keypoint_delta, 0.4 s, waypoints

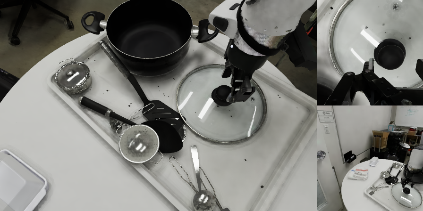R 167 448 279, -1 100 1, 3 1 -100, 67. Camera 536, -1 89 46, 100 1 0

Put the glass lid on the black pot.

R500533504500500502501499493
